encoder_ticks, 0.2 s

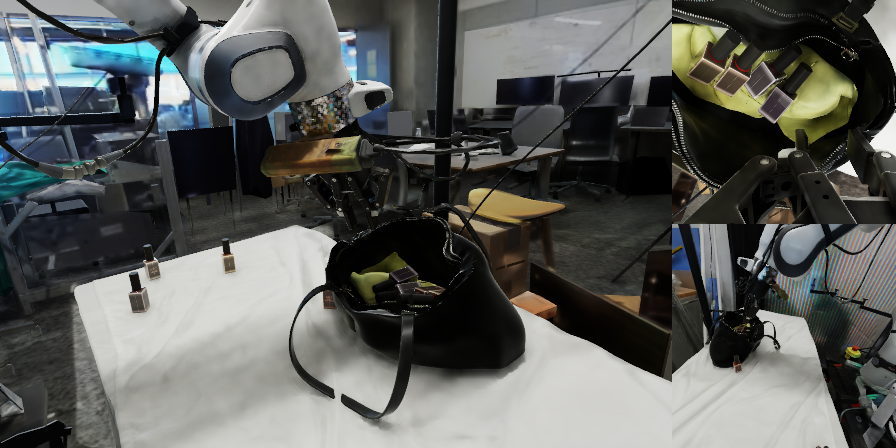R joints -3 13 3 -118 9 152 -38, 673 8 200, 36 8 -93, -48 87 -11, 34. Camera 317 -473 397, 51 80 -32, 83 -55 -4
2015,2191,2082,706,2155,3777,1612,34

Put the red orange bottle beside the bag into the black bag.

2046,2199,2075,748,2044,3694,1585,35
